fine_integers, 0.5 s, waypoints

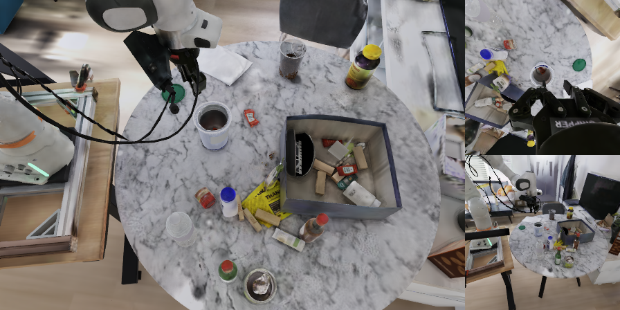R 424 78 283, 4 6 -100, -49 87 3, 50. Camera 489 -434 880, 4 45 -89, 100 -7 0
42427,7795,28308,-7895,29867,693,4991

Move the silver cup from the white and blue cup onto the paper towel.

46539,7445,17257,-10166,29765,-22,4920
